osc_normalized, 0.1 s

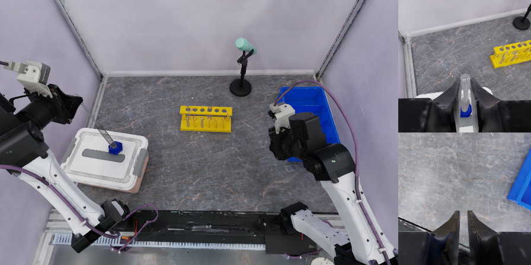R 200 -216 266, 64 30 -71, 42 -91 0, 11. L 238 345 466, 93 -26 -26, -27 -96 3, 9. Camera -154 -13 967, 50 4 -87, 3 -100 -4

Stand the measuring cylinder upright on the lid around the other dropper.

[0.000, 0.000, 0.000, 0.000, 0.000, 0.000, 0.74, 0.000, 0.000, -0.014, 0.000, 0.000, 0.000, 1.00]
